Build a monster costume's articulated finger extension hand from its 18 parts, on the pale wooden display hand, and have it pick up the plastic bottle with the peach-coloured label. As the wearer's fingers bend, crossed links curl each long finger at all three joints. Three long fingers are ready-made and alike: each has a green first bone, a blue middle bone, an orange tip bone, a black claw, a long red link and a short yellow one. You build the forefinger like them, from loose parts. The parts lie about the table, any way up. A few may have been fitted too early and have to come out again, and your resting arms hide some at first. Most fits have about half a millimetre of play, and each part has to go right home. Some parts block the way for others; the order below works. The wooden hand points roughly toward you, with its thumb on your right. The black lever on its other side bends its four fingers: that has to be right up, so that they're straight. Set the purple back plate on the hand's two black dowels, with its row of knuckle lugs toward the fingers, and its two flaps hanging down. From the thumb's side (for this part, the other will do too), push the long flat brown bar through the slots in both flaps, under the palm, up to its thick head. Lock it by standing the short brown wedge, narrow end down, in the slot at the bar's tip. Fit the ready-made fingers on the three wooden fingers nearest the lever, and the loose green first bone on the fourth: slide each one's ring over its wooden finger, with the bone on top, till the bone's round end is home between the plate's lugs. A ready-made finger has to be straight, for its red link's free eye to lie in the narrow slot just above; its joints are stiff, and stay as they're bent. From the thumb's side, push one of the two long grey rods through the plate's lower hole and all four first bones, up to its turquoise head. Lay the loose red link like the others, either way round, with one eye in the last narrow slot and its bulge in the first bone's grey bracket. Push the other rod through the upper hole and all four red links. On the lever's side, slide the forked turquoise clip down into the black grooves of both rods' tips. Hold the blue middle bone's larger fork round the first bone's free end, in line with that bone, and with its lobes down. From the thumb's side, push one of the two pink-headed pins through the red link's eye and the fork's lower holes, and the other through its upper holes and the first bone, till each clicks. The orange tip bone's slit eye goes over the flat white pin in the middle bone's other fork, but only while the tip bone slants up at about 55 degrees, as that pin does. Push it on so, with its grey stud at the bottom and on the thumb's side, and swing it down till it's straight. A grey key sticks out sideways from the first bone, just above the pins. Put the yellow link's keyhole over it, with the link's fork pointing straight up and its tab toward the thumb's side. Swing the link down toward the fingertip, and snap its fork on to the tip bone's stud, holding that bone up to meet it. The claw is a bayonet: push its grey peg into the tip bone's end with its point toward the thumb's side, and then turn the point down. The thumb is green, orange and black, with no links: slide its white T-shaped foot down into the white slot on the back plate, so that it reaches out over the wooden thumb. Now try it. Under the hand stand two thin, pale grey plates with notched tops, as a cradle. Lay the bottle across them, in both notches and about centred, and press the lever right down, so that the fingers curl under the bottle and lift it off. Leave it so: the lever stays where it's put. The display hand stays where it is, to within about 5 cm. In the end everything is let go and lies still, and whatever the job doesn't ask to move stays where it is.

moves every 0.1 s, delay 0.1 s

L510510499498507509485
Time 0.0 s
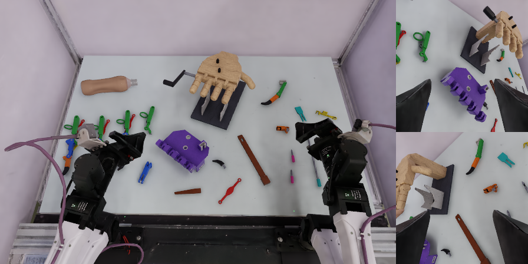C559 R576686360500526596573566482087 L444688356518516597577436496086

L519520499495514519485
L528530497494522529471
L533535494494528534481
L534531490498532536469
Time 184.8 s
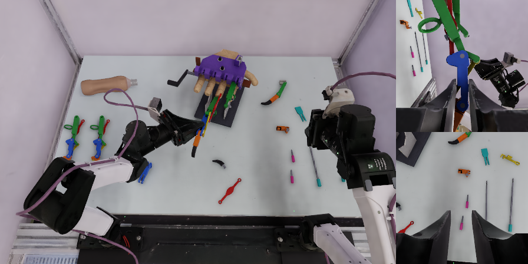C559 R572673354493557582600503506028 L496684365583500555500400499015

L495505512498494502490
L494503502498494502490
L493501493497494502490
L492499484497494502490
L491498475498496501490
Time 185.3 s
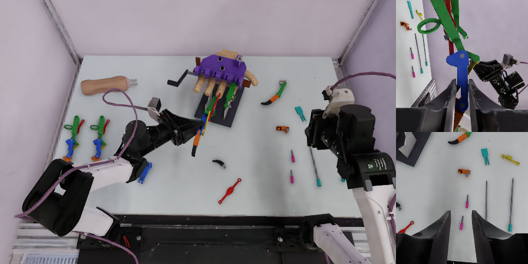C559 R572673354493557582600503506028 L495683365581500558501400500015

L493494478
L496492484497503502490
L501501498496504503490
L506507504497505503490
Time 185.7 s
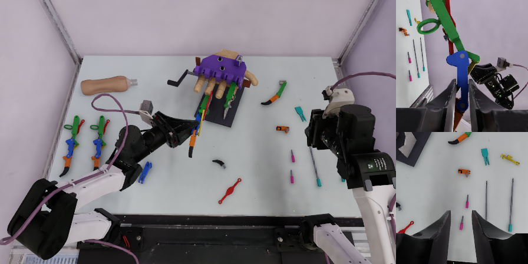C559 R572673354493557582600503506028 L492679362577500563500400500015

L508509509498505502490
L508510506499506501490
L508505501501506500490
L507497497504507498490
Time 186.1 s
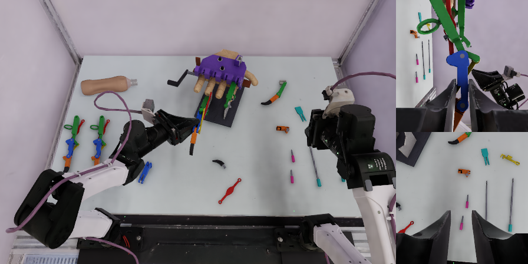C559 R572673354493557582600503506028 L493685367576507564504400506015

L507494497506506498490
L506494497505506498490
L506496497505506498490
L506495497505506498490
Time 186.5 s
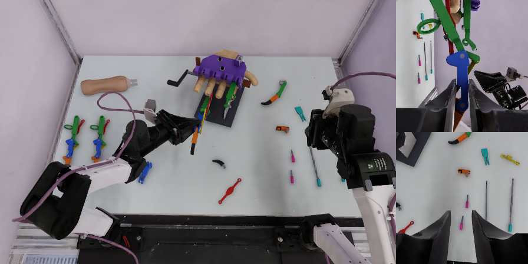C559 R572673354493557582600503506028 L493687369576507564504400506015

L506493496505506498490
L506491494505507498490
L506489492505507498490
L505489491505507498490
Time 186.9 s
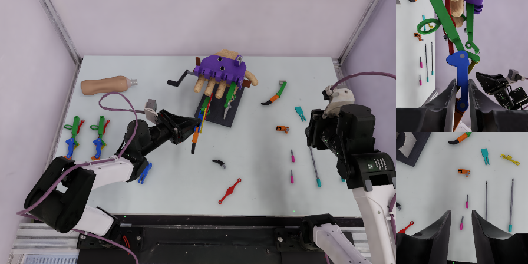C559 R572673354493557582600503506028 L493688370576507564504400506015

L505490491504507498490
L505490491504507498490
L505492491504506499490
L504495493502505499490
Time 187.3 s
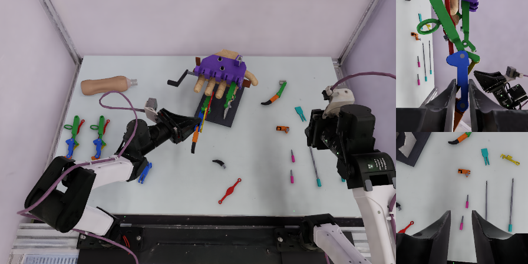C559 R572673354493557582600503506028 L494687369578504563502400504015

L503497495501503500490
L502499497
L502499497
L502499497
L502499498
L501499498
L501499498
L501500498
L501500498
hold
L498500493
L496500487
L494500481
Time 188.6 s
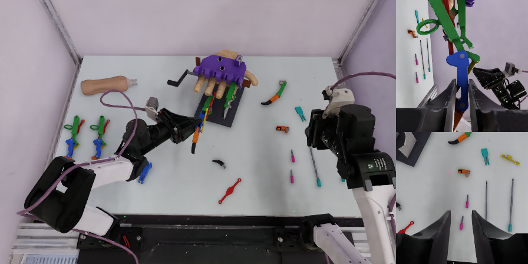C559 R572673354493557582600503506028 L494686368579503561502400502015

L493503477
L496501481
L499502489495499502490
L502502498492499504490
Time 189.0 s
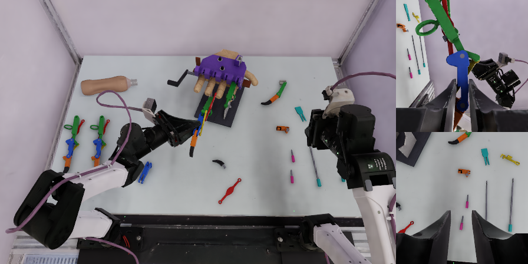C559 R572673354493557582600503506028 L493680362581498558499400497015

L504500503491498504490
L506494506492498504490
L506491505493498504490
L505493505492498504490
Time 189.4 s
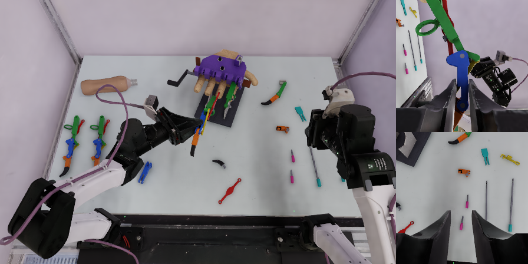C559 R572673354493557582600503506028 L495675361583501556501400500015

L505493506492498504490
L503501506492497504490
L501508505493497503490
L499514505494496503490
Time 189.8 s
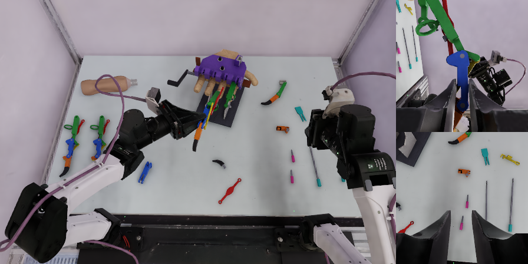C559 R572673354493557582600503506028 L497669361584503555502400502015

L498513505495496502490
L498511505496496502490
L498510505496496501490
L498509505497496501490
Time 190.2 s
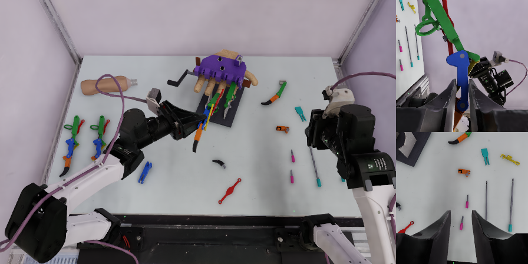C559 R572673354493557582600503506028 L497670361584505554504400504015

L498508504497497501490
L498507503497497501490
L499507502
L499505501
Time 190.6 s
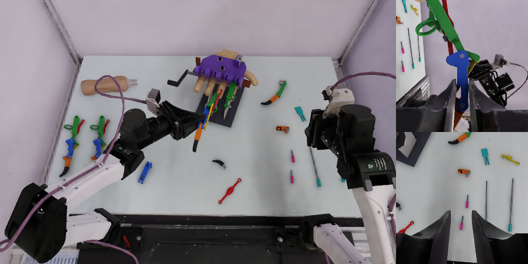C559 R572673354493557582600503506028 L497671362582507557504400506015

L500504500
L500503499
L500503499
L500502499
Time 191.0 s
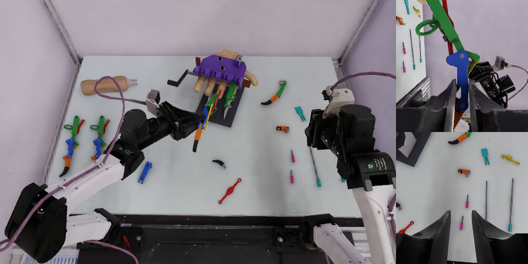C559 R572673354493557582600503506028 L497672363582508557505400507015

hold
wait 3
L502499506
L504499512
L506498519
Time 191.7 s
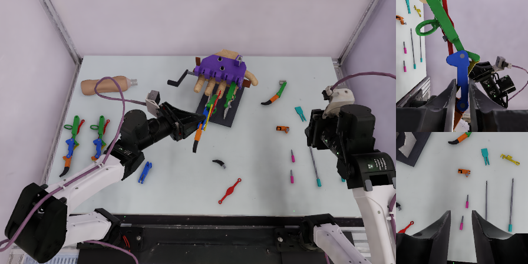C559 R572673354493557582600503506028 L497673363581509557505400508015

L508495523
L509487523504501498490
L507483523506501496490
L504487517506501496490
